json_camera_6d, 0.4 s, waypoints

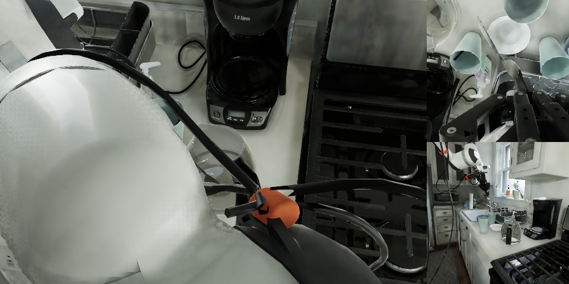R -228 -76 814, 6 25 97, -100 5 5, 4. Camera 906, -2 -64 -77
{"arm": {"position": [-0.228, -0.076, 0.814], "rotation": [0.040, 0.967, -0.251, -0.997, 0.054, 0.049], "gripper": 0.004}}

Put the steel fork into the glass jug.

{"arm": {"position": [-0.083, -0.109, 0.842], "rotation": [0.044, 0.970, -0.239, -0.998, 0.054, 0.035], "gripper": 0.000}}
